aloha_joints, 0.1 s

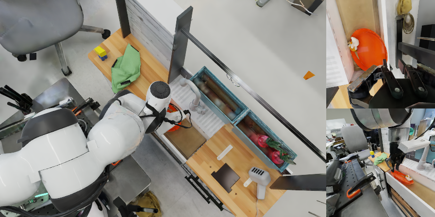R joints -35 46 23 -118 -40 149 -69, 507 -74 187, -14 -1 -99, -99 1 14, 35. Camera 395 -288 1368, 15 19 -97, 78 -63 0
[-0.607, 0.806, 0.408, -2.060, -0.697, 2.593, -1.209, 0.39]

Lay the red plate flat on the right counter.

[-0.545, 0.870, 0.342, -2.019, -0.733, 2.662, -1.187, 0.40]
